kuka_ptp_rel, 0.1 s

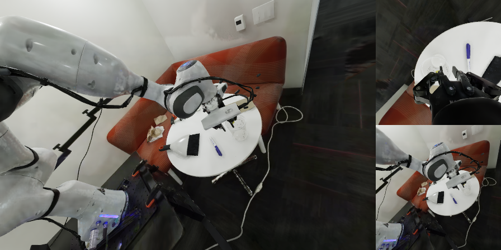R joints -27 42 8 -109 -16 155 -58, 611 -204 96, 8 -6 -99, -77 63 -11, 37. Camera 367 -524 574, 22 73 -64, 63 -61 -48

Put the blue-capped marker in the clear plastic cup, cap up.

PTP_REL {A1 -0.06, A2 -0.37, A3 0.08, A4 -0.57, A5 0.08, A6 0.09, A7 0.12}
GRIP(37.5)
